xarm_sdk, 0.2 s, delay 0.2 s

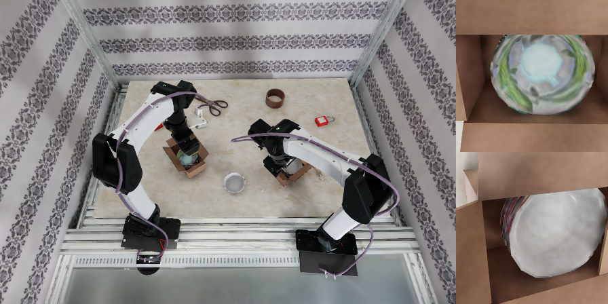R 234 -150 133, 24 -27 -93, 65 -67 36, 63. L 277 215 160, -1 1 -100, -75 -66 0, 92. Camera -193 -7 925, 50 6 -87, 9 -100 -2
right.set_servo_cartesian([233.8, -149.5, 133.4, 158.6, 0.8, 44.1])
right.set_gripper_position(571)
left.set_servo_cartesian([276.8, 214.8, 160.4, -179.7, 0.9, -48.9])
left.set_gripper_position(844)

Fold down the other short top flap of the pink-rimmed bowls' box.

right.set_servo_cartesian([220.8, -121.5, 137.6, 153.6, -1.6, 42.0])
right.set_gripper_position(642)
left.set_servo_cartesian([276.6, 215.0, 160.5, -179.7, 1.0, -49.0])
left.set_gripper_position(850)
